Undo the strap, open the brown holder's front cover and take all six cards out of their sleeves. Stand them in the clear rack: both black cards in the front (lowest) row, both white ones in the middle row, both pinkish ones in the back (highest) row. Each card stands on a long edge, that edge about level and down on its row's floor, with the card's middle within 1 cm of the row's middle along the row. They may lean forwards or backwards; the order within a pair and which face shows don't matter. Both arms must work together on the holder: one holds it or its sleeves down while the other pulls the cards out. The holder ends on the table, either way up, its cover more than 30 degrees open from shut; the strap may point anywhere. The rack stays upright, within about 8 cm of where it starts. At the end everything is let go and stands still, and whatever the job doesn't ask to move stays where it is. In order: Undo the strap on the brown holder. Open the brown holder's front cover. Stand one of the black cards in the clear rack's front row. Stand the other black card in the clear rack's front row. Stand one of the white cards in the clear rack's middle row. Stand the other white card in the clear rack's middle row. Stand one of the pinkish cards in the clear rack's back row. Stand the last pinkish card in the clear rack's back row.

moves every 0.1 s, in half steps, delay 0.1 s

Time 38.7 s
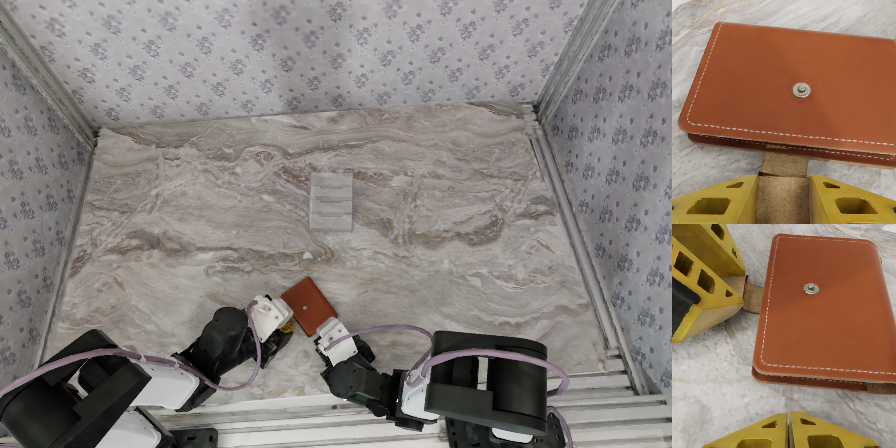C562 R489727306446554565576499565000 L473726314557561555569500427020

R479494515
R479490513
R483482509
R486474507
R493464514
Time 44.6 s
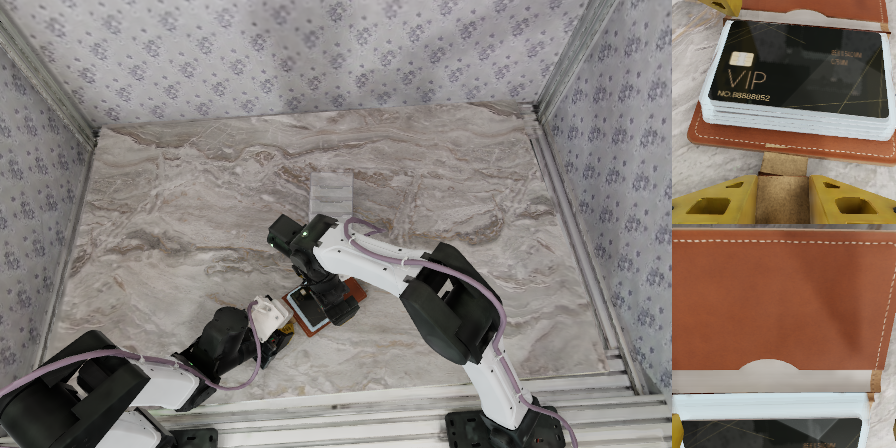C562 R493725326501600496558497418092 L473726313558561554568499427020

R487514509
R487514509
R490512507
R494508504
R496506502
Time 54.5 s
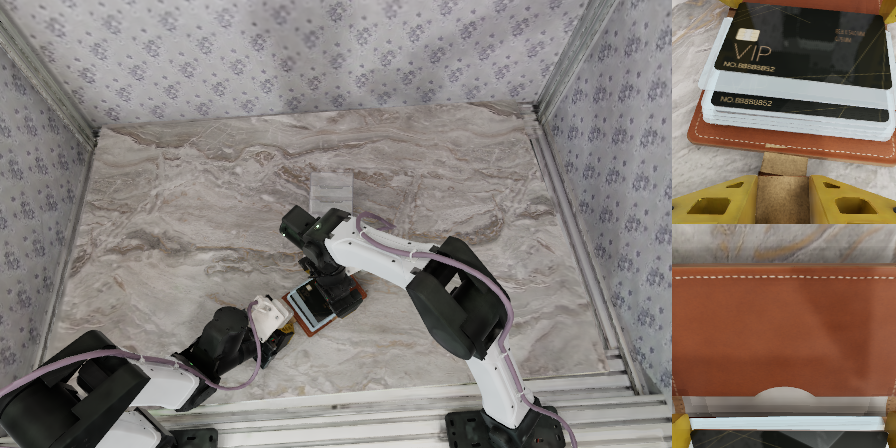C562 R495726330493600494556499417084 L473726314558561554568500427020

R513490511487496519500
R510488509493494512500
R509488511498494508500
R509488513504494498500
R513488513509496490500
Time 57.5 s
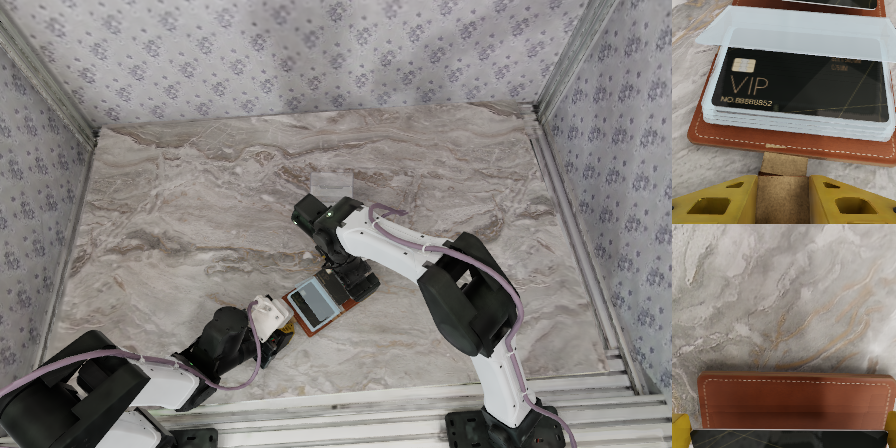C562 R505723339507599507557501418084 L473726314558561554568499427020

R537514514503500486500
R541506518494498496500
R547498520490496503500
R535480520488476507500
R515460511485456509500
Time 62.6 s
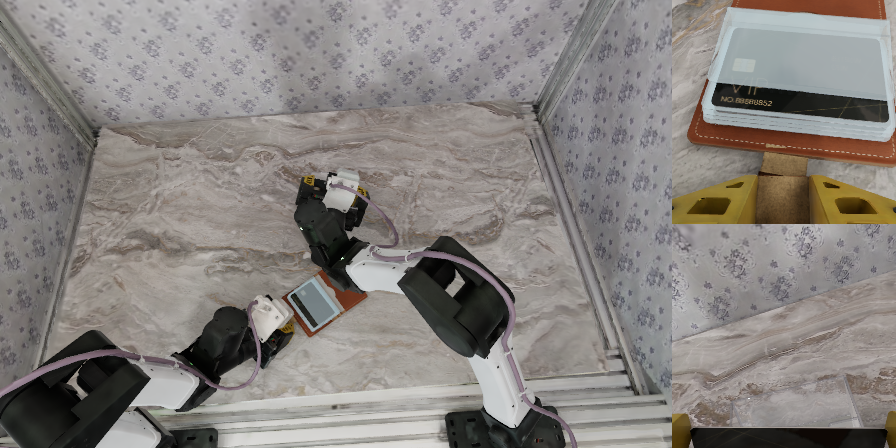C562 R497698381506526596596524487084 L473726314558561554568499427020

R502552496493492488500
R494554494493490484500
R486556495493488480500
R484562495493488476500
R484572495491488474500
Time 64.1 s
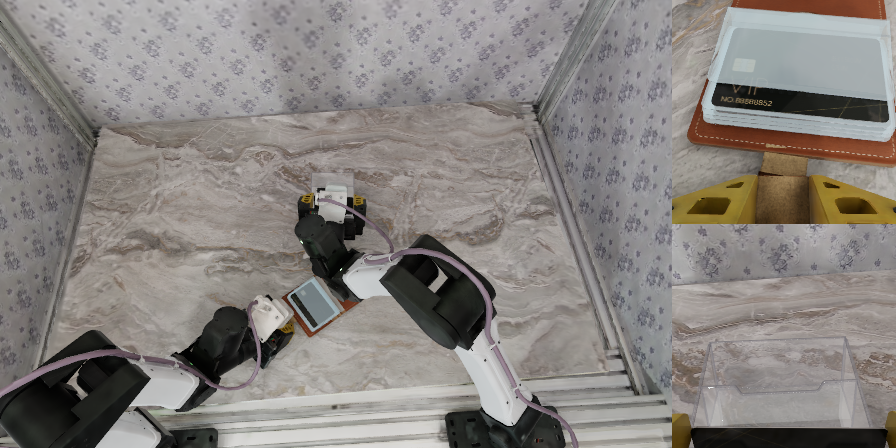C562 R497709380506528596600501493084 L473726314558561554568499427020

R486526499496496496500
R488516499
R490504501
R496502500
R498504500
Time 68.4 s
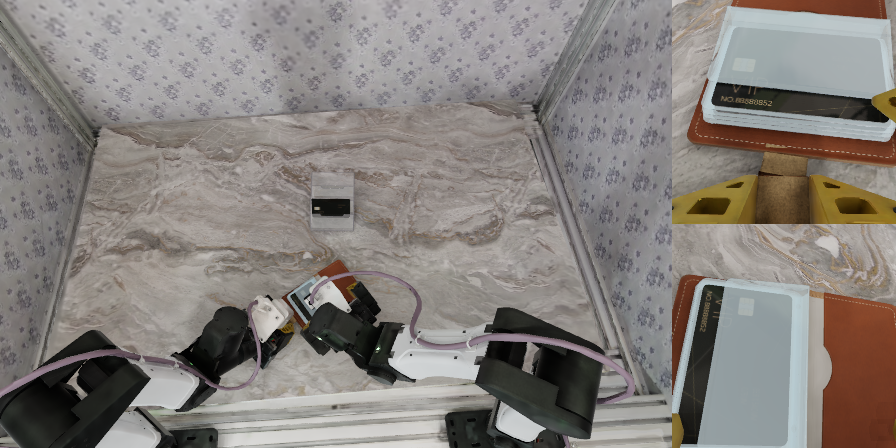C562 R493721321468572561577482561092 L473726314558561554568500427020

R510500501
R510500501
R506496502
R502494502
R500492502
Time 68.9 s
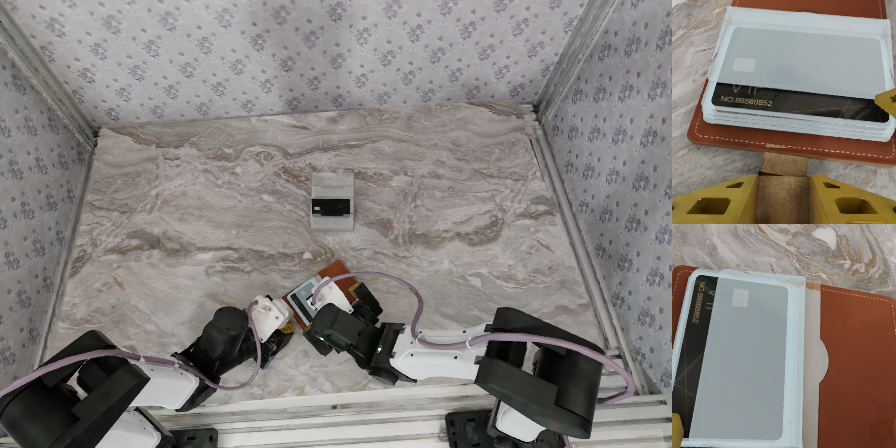C562 R495722321468573561577482561092 L473726314558561554568500427020

R500494500
R500494500
R500496500
hold
hold
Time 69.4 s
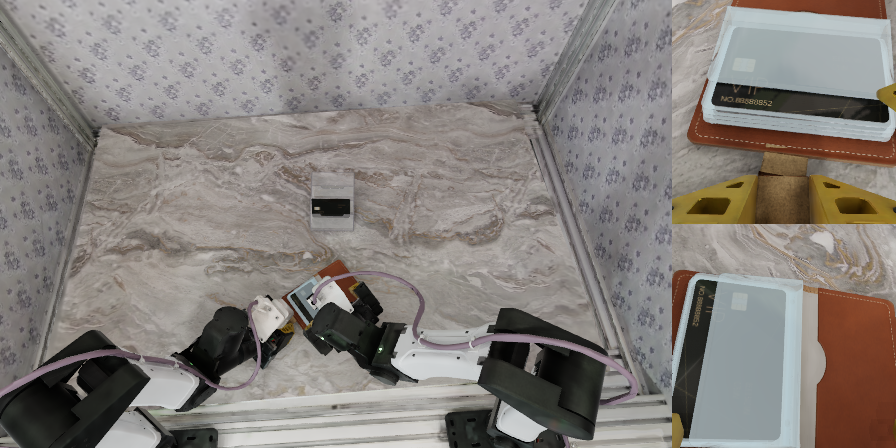C562 R495721321468572561577482561092 L473726314558561554568500427020

hold
R500506502
R498514502
R504514506
R508516508
R513516511
R516514509
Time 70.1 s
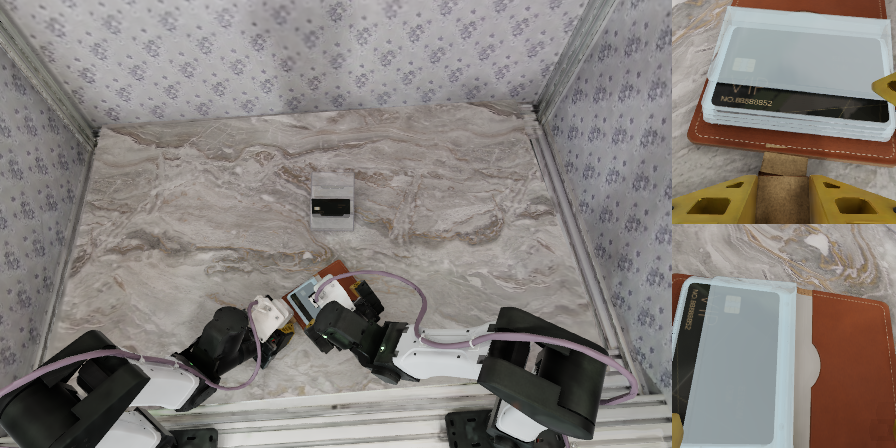C562 R495721322468571562578483560092 L473726314558561554568500427020

R514506509
R516500507
R520492507
R518488505
R526488507498498494500
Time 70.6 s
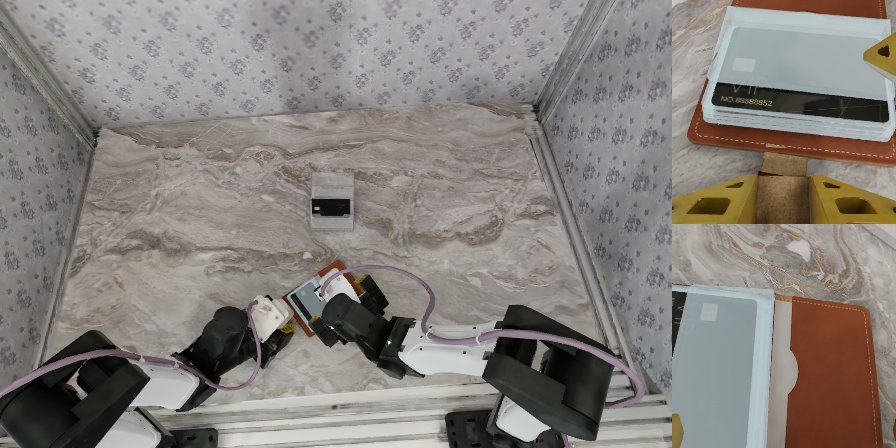C562 R497719325466570563579484560092 L473726314558561554568500427020

R536494510496498492500
R532506504495498490500
R522514495493496490500
R511518489493496490500
R511518489492496492500
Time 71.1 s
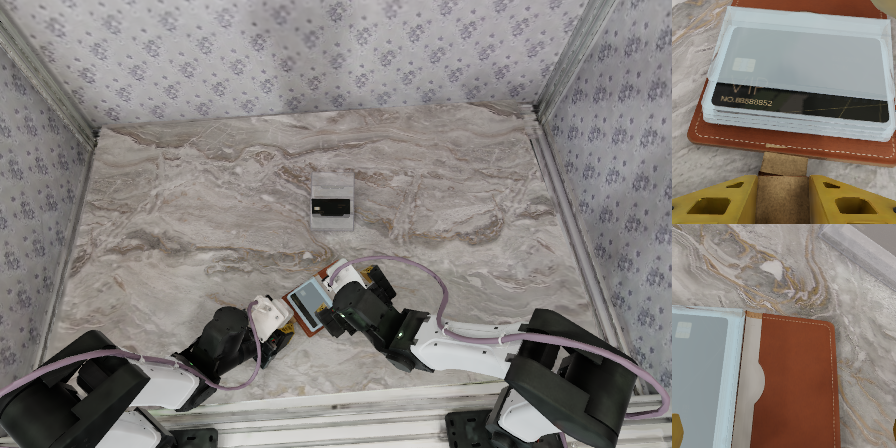C562 R500716328466569564579484560092 L473726314558561554568500427020

R511518489494498492500
R511516491494498492500
R508514492494500494500
R506510494496500496500
R502506496
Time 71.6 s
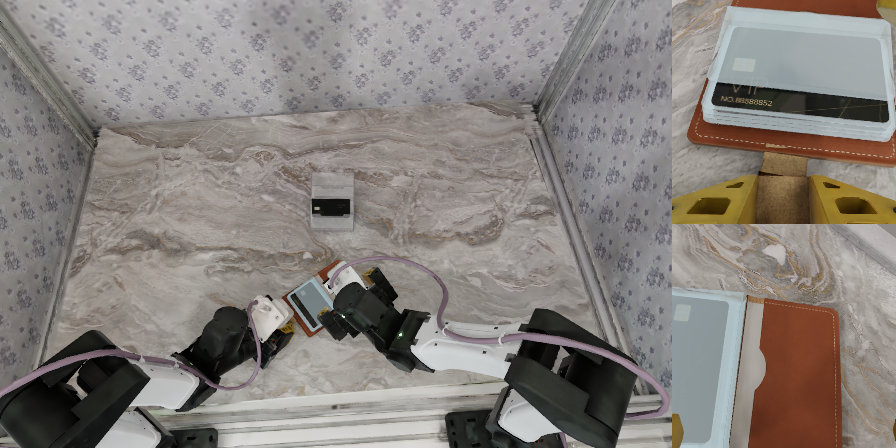C562 R502718326467572562578483561092 L473726314558561554568500427020

hold
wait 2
R484502491
R471504480
R465508478
R459510478
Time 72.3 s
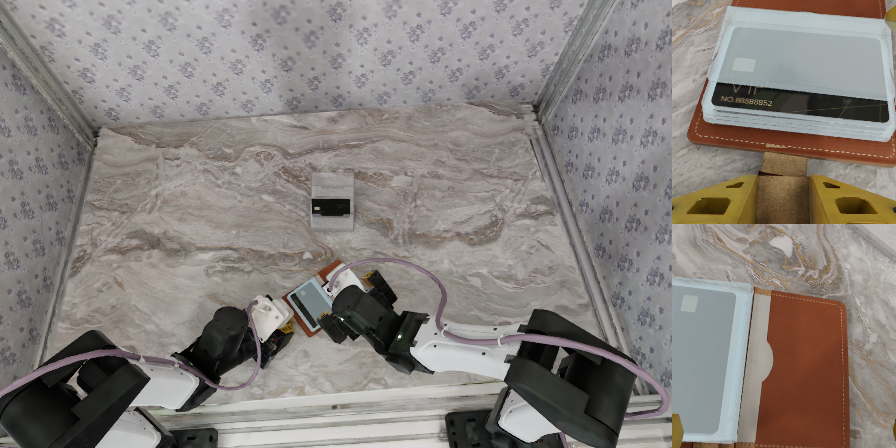C562 R500718324467572560577483562092 L473726314558561554568500427020

R466510490504506500500
R472510499506508500500
R480510505506508502500
R481506511506508504500
R481504515508506506500
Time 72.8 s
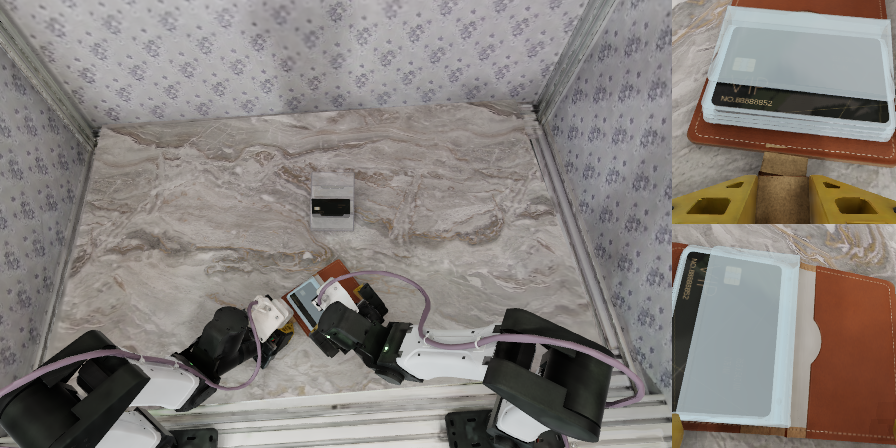C562 R497723320468575559576483563092 L473726314558561554569500427020

R481508513508506504500
R481508513508506504500
R481508513506506504500
R481508513506504506500
R481508513506504506500
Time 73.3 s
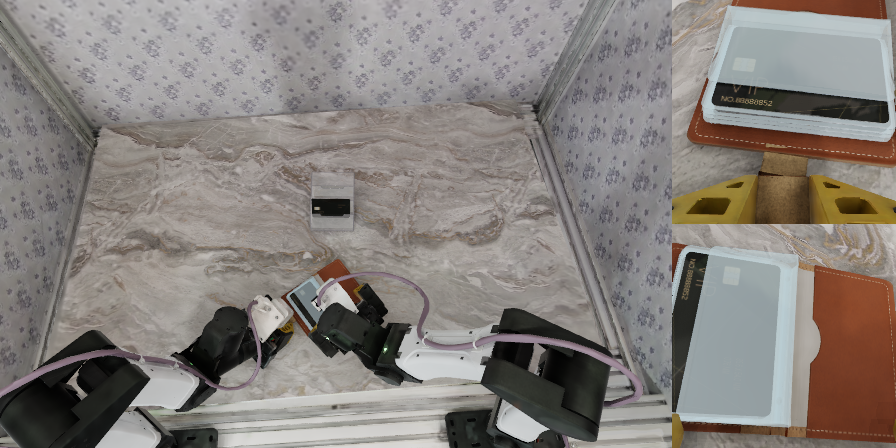C562 R497723320469574560576482562092 L473726314557561554569500428020

R481508513506504506500
R481508513506504506500
R483508513506504506500
R483508513506504506500
R483508513506504506500
R481508513506504506500
R483508513506504504500
R483508513506504506500
R481508513506504506500
R488504507506504506500
R492500504506504504500
R496496500506504504500
R500492496504504504500
R498486498504504506500
R494478500504504504500
R485476509504504504500
R479478517504504504500
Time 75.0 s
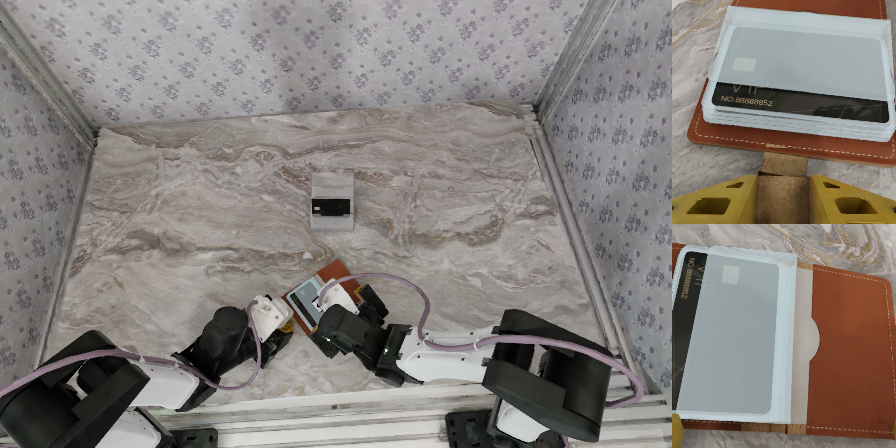C562 R498723319469574560576482562092 L473726314558561554569500427020

R471480524506502504500
R468482528506502506500
R477496523
R483506517
R483508515
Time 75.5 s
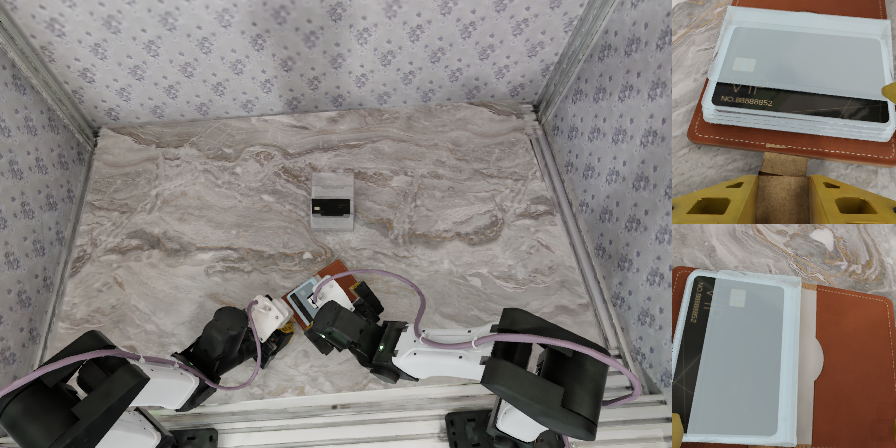C562 R495722321469573560577482562092 L473726314558561554569500427020

R483506515
R485506515
R487504513
R487504513
R489502513
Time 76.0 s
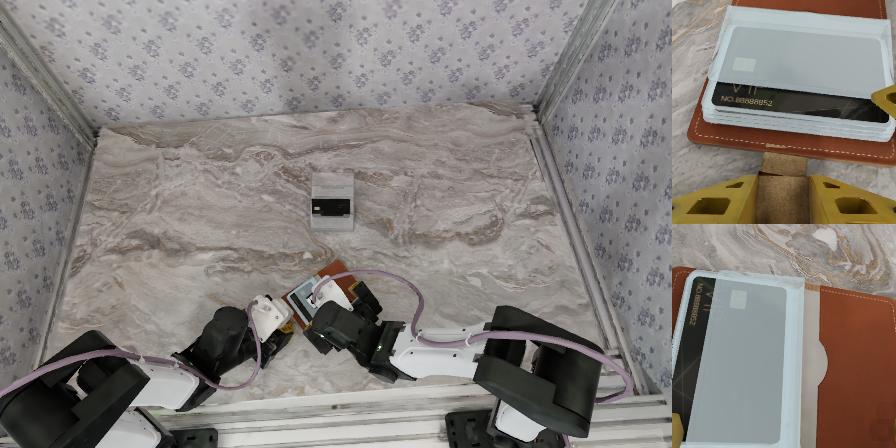C562 R494722321468573560577483562092 L473726314558561554569500427020

R489502511
R491502510
R496502506
R500502504
hold
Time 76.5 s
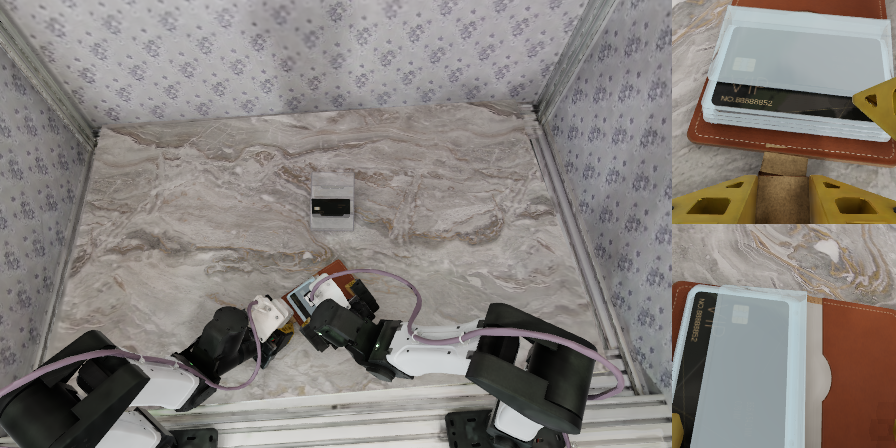C562 R493722323467571561577484561092 L473726314558561554569500427020

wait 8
R508502504
R514502507
R518502509
R520502509
R520496505
R518490501
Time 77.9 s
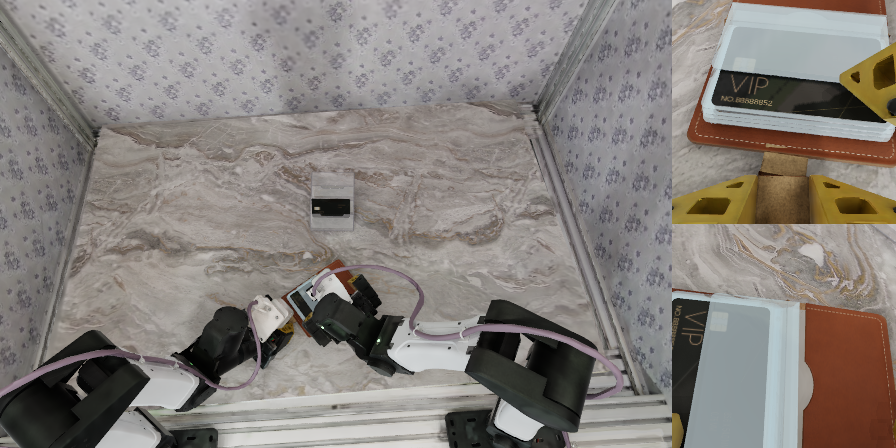C562 R494722325468571562578482560092 L473726314558561554569500427020

R520484499
R522478499
R534470504
R540468506
R528474499
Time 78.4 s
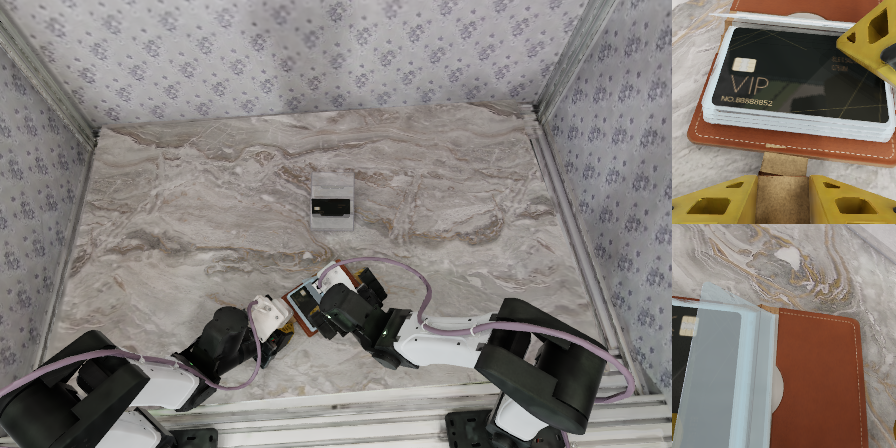C562 R499719329470572563578481559092 L473726314558561554569500427020

R513482491498496502500
R501490484496494504500
R497490482496494506500
R495488484498494506500
R495486486498496508500
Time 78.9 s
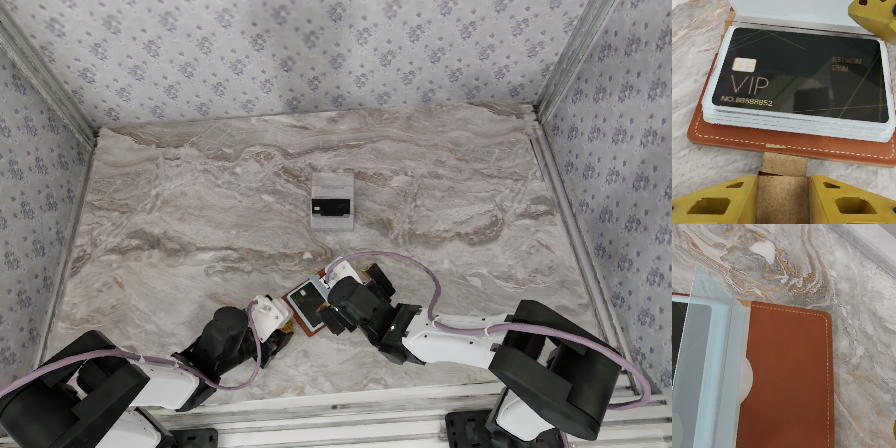C562 R501719329471573562578480560092 L473726314558561554569500427020

R495486488500496506500
R496490492
R498498496
hold
hold
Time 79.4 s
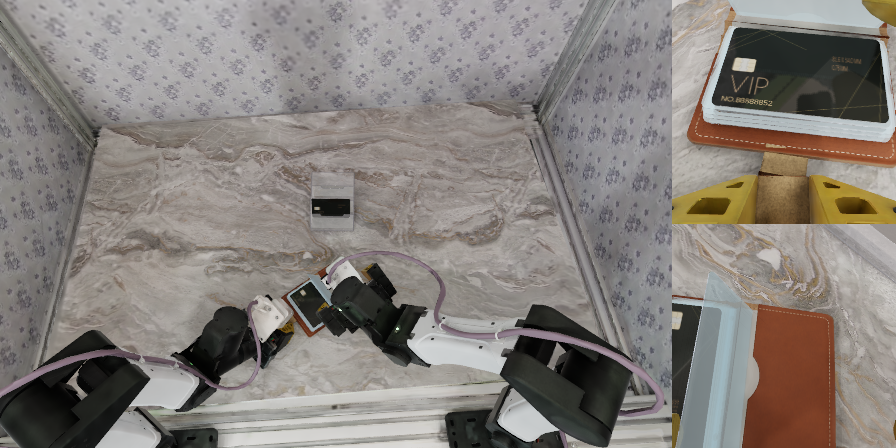C562 R501717328468572562578482561092 L473726314558561554569500427020

hold
hold
R517498513
R539498524
R552500533
R558498541
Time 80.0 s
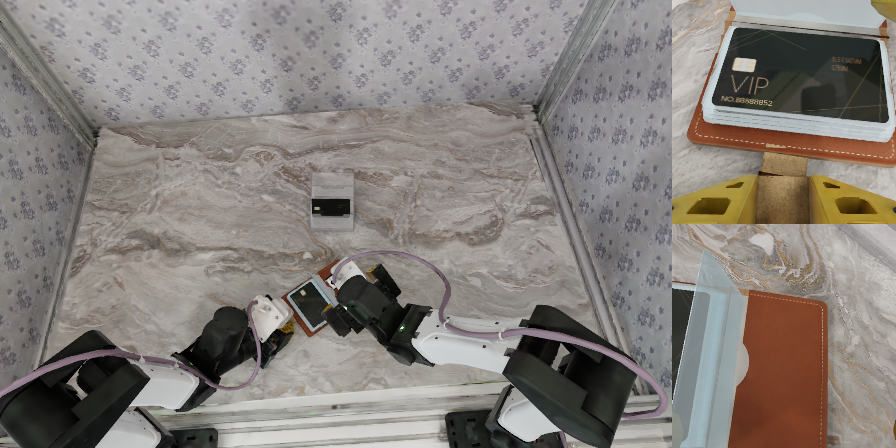C562 R505719329470574561578482560092 L473726314558561554569500427020

R546508540504496504500
R540514542506494506500
R511502529500508506500
R485490515490524505500
R462480500480540503500
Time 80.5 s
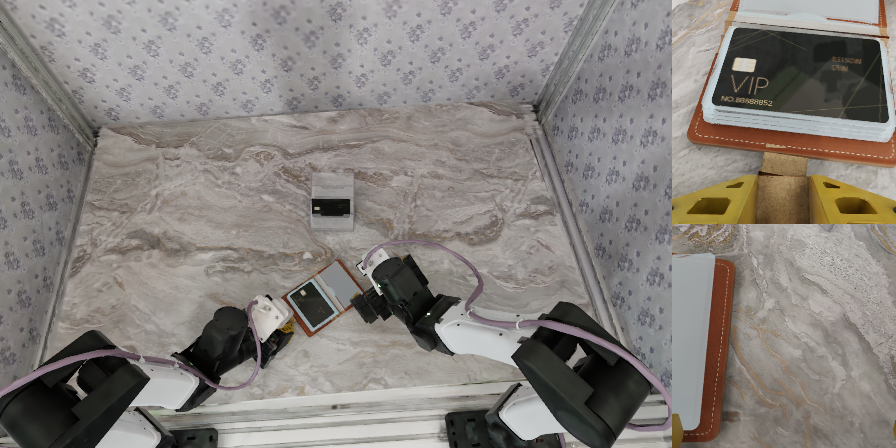C562 R517721335473576560581484556092 L473726314558561554569500427020

R456478494470556500500
R471486484462568494500
R489498475457576488500
R502508468455580484500
R506508464453580482500
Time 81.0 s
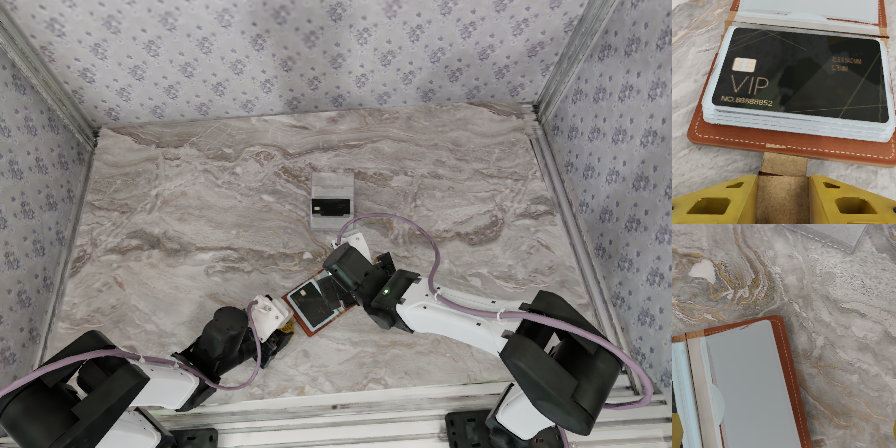C562 R503714335486586550596498529092 L473726314558561554569500427020

R508516464457578486500
R510518466462576490500
R508526466464574496500
R500528466466572500500
R490528469466572504500
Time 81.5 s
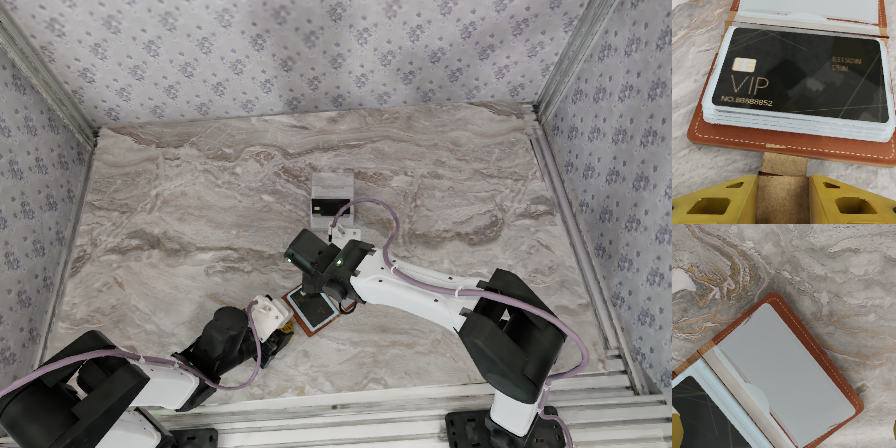C562 R500714333501594534599503490092 L473726314558561554569500427020

R485528471466572504500
R481528471466570506500
R483528471466570506500
R485528471466572504500
R485528471466572504500
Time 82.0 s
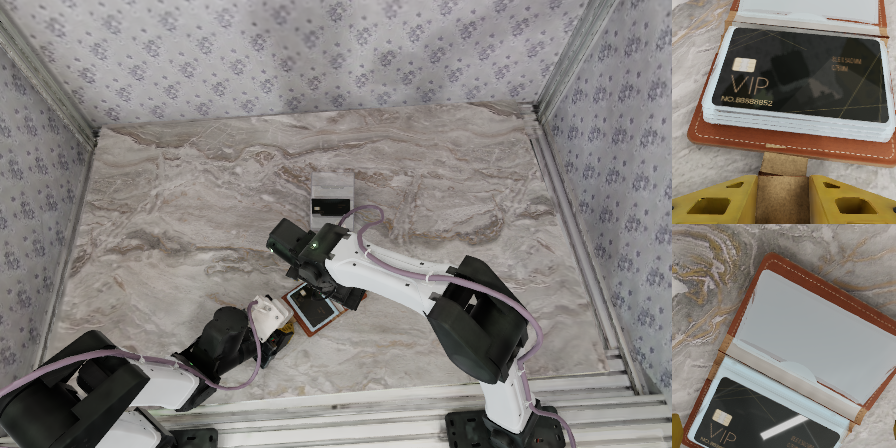C562 R493716331500598518587508451092 L473726314558561554569500427020

R485528473464572504500
R487528473464572504500
R497524478470554500500
R509522480478534495500
R517520483482520491500
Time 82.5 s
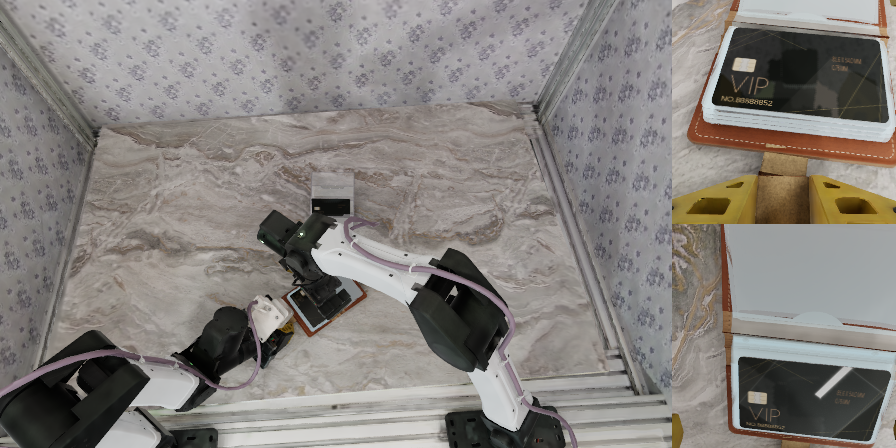C562 R487718328493600503562507422092 L473726314558561554569500427020

R519520487487512489500
R519520489489508487500
R520520491489506487500
R518516493491504487500
R514510495494502492500
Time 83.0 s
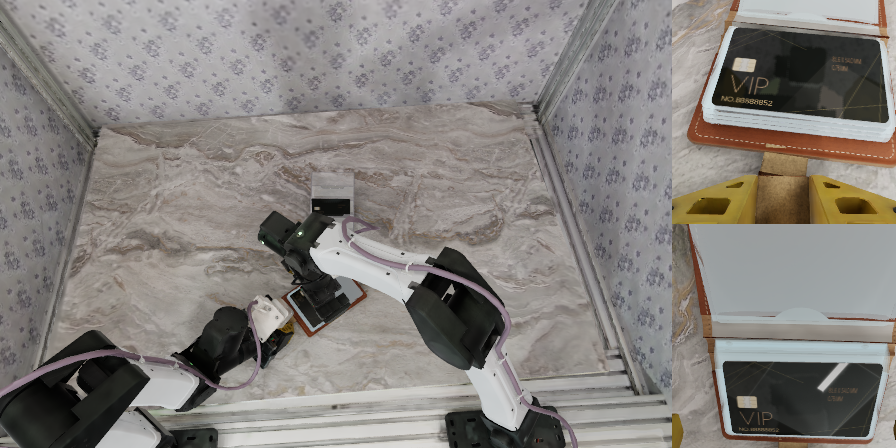C562 R488720327496600500558502419092 L473726314558561554569500427020

R508502496
R504498498
R500498500
hold
hold
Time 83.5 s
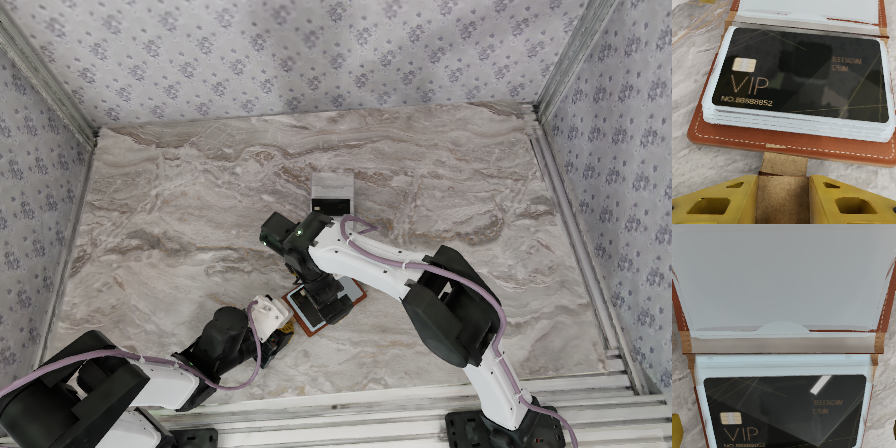C562 R490721326499600498558499418092 L473726314558561554569500427020

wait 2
R504510504
R510518509
R513524511500498500500
R513530511
R508534506
R502536504
R498536502502494502500
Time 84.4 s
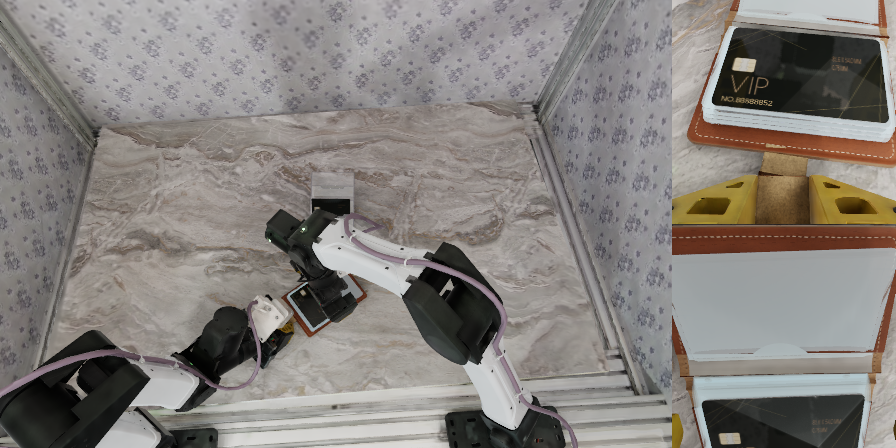C562 R492722327500600497557498418092 L473726314558561554569500427020

R498536504502494504500
R496528504502496504500
R496524504
R496520506
R498518504
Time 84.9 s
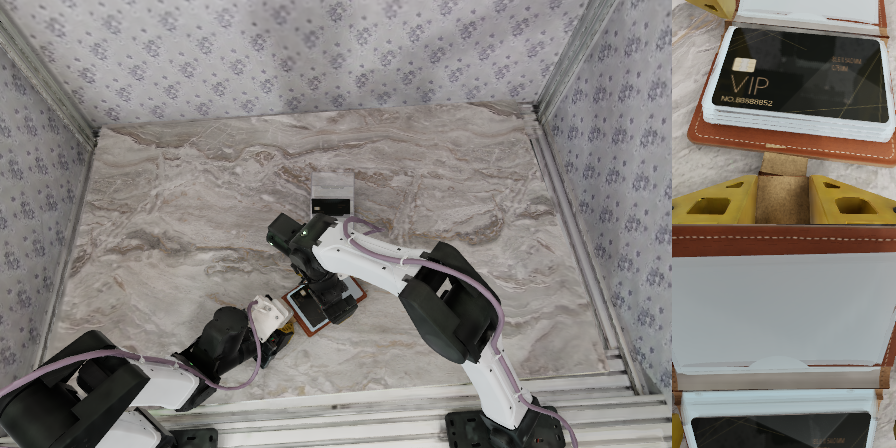C562 R492725327500600497557498418092 L473726314558561554569500427020

R498518504
R498518504
R498514504
R498508502
R498504502
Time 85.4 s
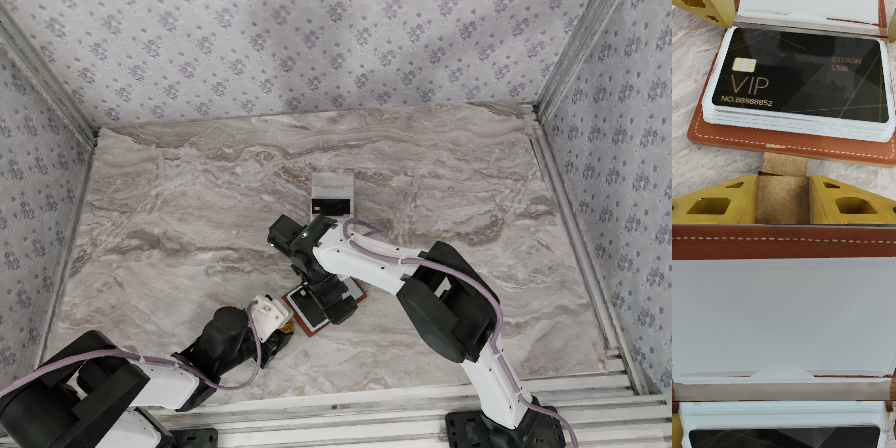C562 R492727328499600498558499419092 L473726314558561554569500427020

hold
hold
hold
R502498498500500498494
R502498498500500498494
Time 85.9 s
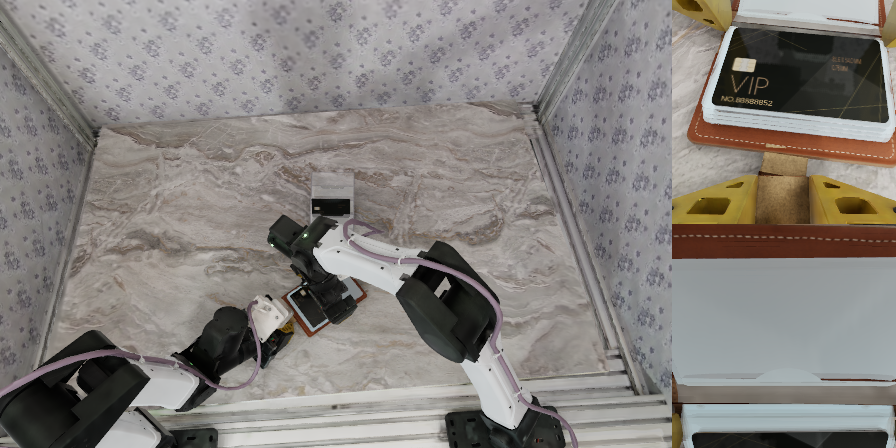C562 R492727328498600498558499419090 L473726314558561554569500427020

R502498498500500500488
R500498498500500500489
R500498498500500500492
R500498498500500500494
R500498498500500500494
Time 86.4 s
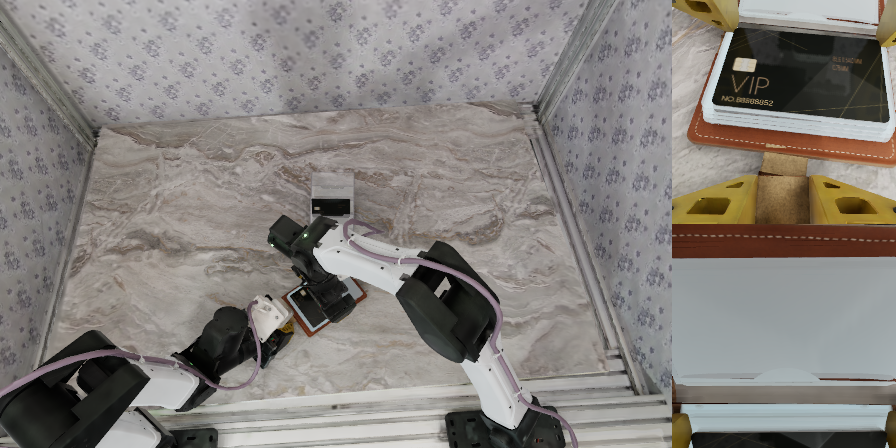C562 R492727328498600498558499419084 L473726314558561554569500427020

R500498498500500500504
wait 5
R504492502498500504500
R508488504496500506500
R514484509489500513500
R521482513485500519500
R527480517483500523500
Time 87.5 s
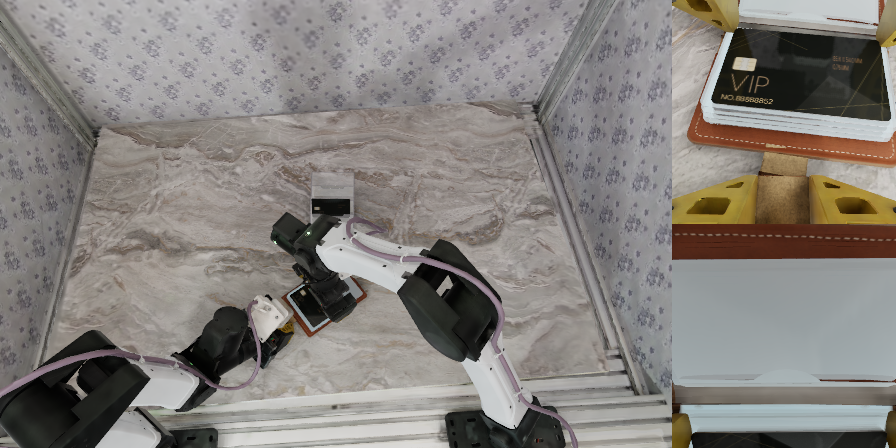C562 R492727328494600494559499419084 L473726314558561554569499427020

R535480524485500521500
R543484528493500510500
R546492530502500500500
R539494526509500490500
R531490524515498487500
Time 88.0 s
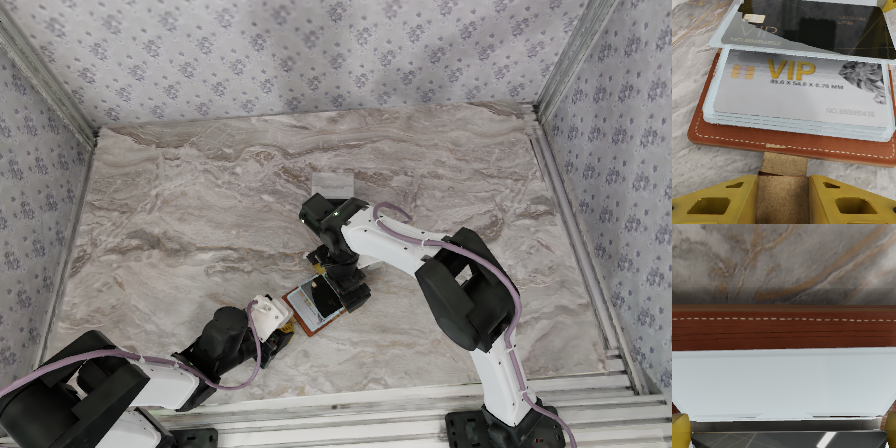C562 R497727331484598486558497418084 L473726314558561554569499427020

R531486526519496479500
R535486528523498473500
R533482526524498469500
R535480526526498467500
R535480526526498465500
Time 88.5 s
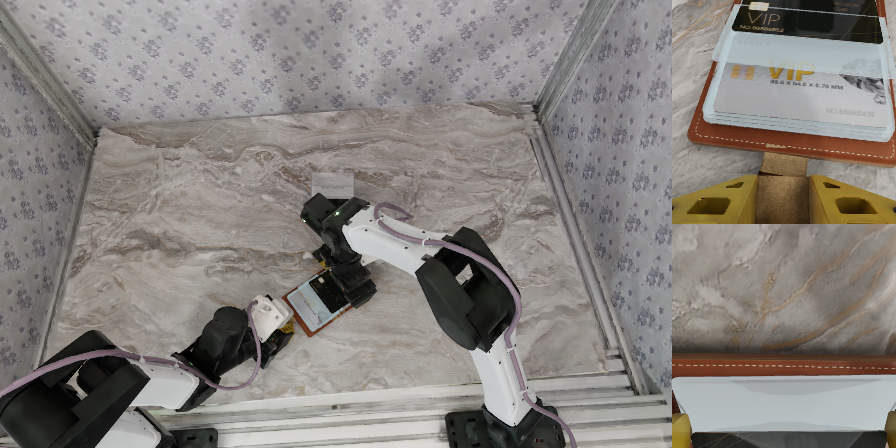C562 R501727335494600494558499419084 L473726314558561554568500427020

R539480528528500463500
R544482532526502463500
R550484535526504463500
R552486537524504467500
R550486537520502471500
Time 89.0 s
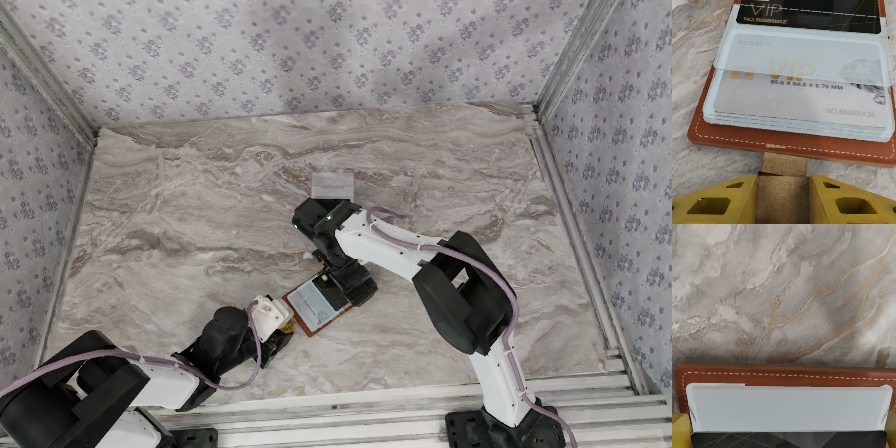C562 R504726337505600503559500419084 L473726314558561554568500427020

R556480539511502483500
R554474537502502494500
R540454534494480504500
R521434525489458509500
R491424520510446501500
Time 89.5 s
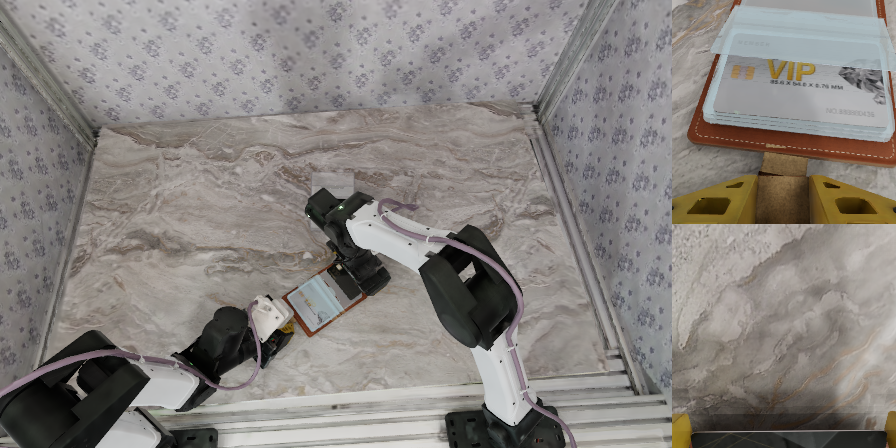C562 R512725343509600503562497422084 L473726314558561554568500427020

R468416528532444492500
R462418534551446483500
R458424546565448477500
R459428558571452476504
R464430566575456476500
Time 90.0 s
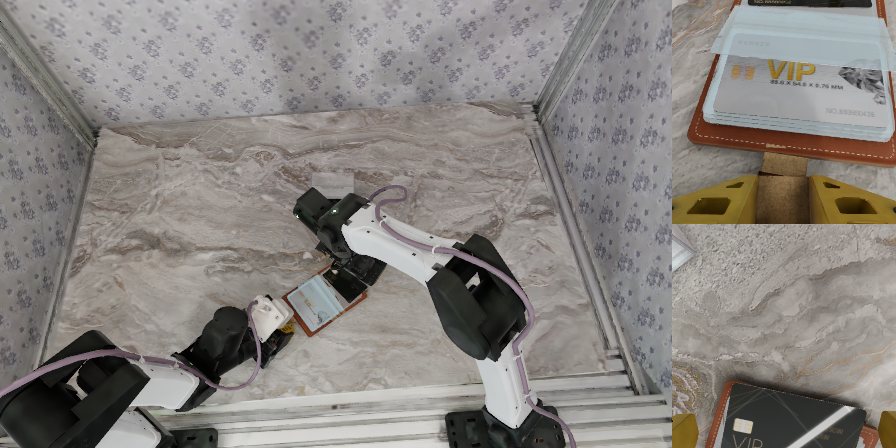C562 R507718344512597521583502444078 L473726314558561554568500427020

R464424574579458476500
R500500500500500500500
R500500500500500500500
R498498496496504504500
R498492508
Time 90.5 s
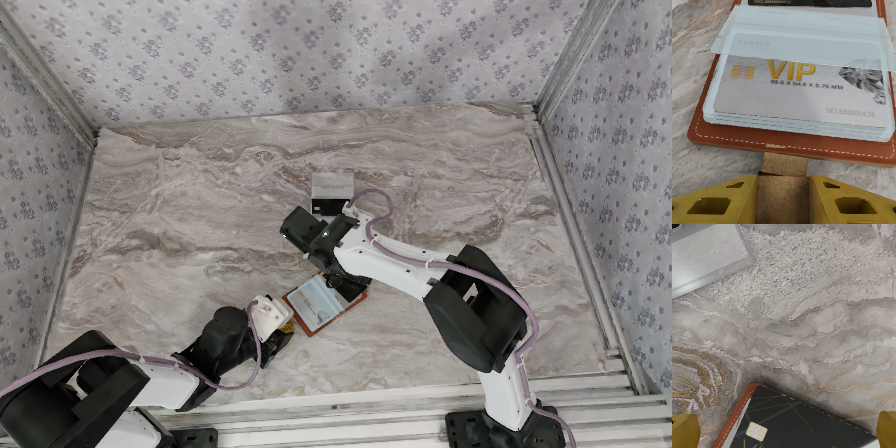C562 R504717346515592537591502458077 L473726314558561554568500427020

R500492508
R502498502494512506514
R502502496483524513500
R505506490473536519500
R507506490469542520494
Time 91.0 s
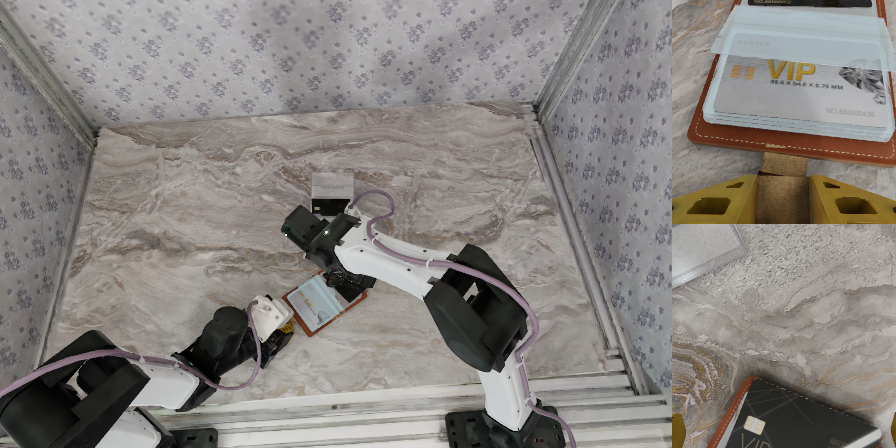C562 R505718345512595530588504452090 L473726314558561554568500427020

R507508486465544522500
R505508480463544522500
R503508478461544522508
R501508478461544522508
R499504484471532515505
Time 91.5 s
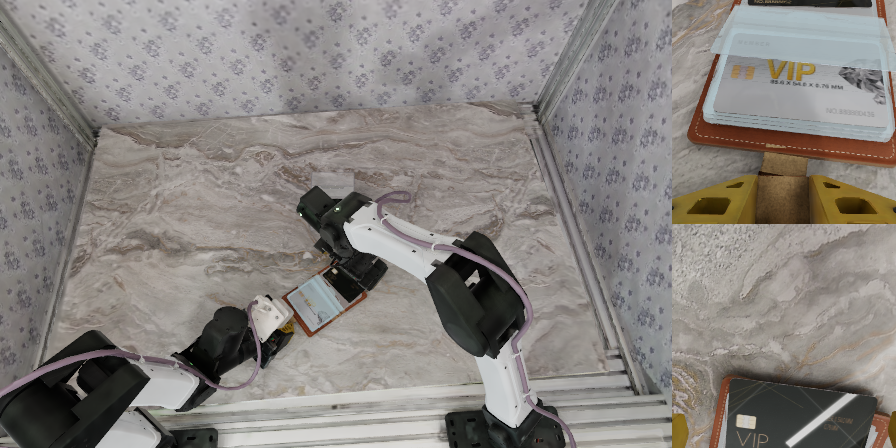C562 R506721342504599509574503432089 L473726314558561554568500427020

R499500488482520509500
R494496494490510503500
R496494498494506502500
R498494502496506500500
R498494504
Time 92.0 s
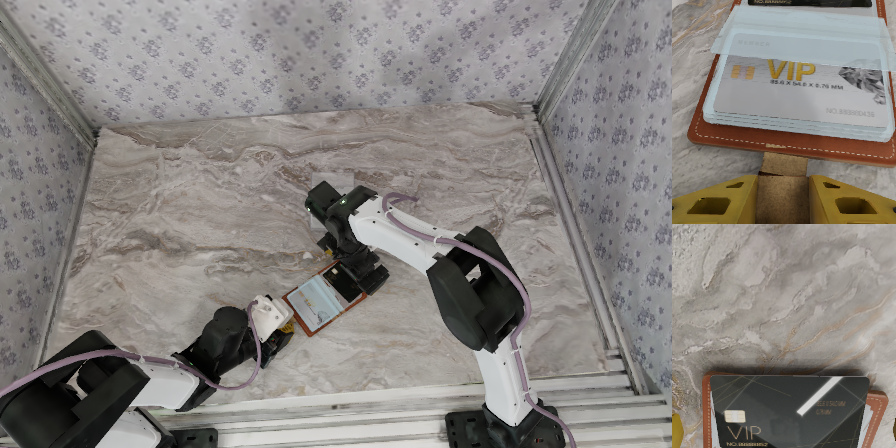C562 R506722340499600499567500426092 L473726314558561554568500427020

R500494504
hold
R504500500
hold
hold
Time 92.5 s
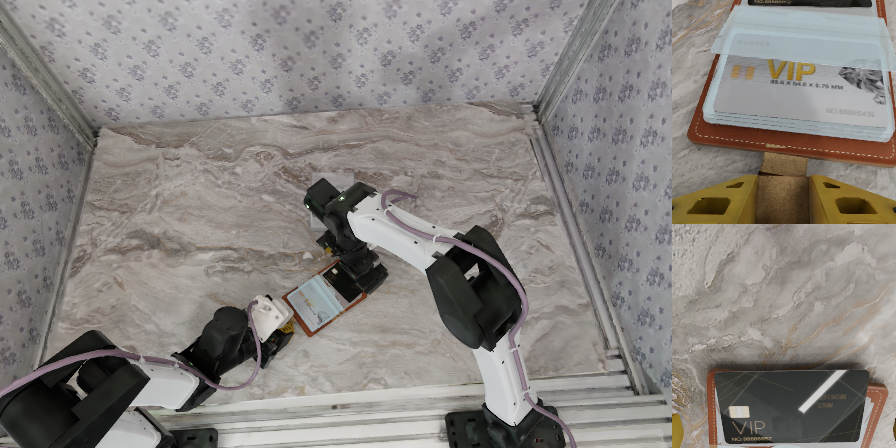C562 R506721340500600498565499424092 L473726314558561554568500427020

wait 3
R504512502502498502500
R508522502
R508532502500496504500
R506536504502496504500
R498534506504494506500
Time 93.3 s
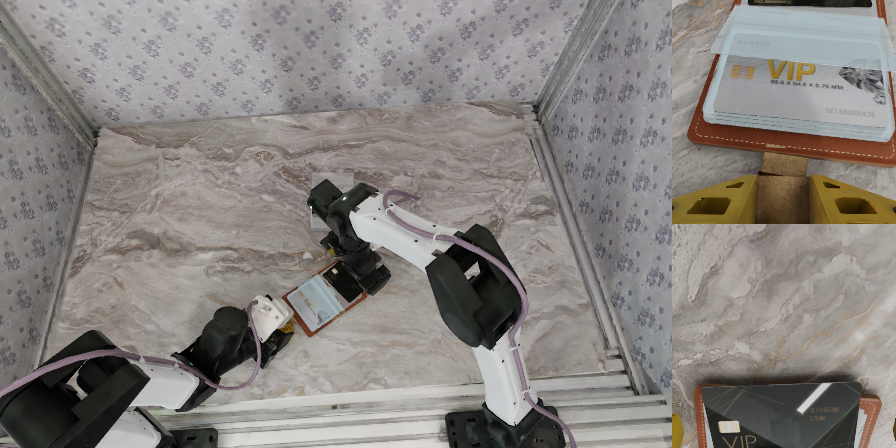C562 R508723340500600497564497423092 L473726314558561554568500427020

R494534506504494504500
R494534506504494504500
R494534506504494504500
R494528504504494504500
R494520504504494504500
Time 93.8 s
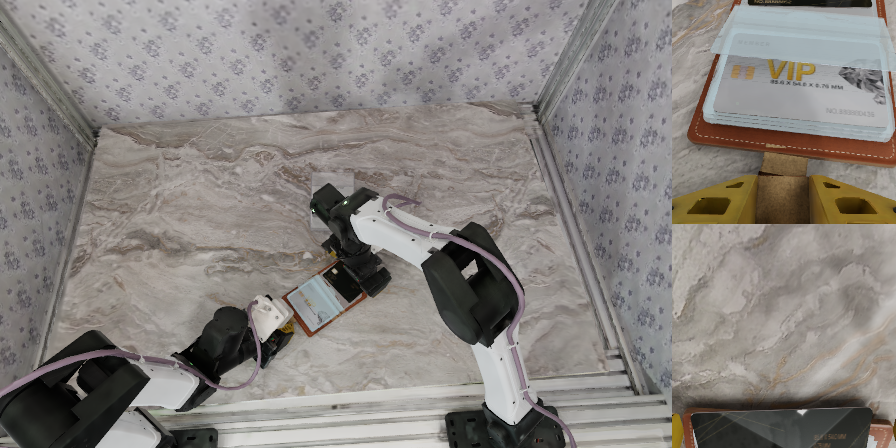C562 R508727340500600497565498424092 L473726314558561554568500427020

R494516504504496504500
R496514502504496504500
R496514502502496504500
R498514502502496504500
R496510502
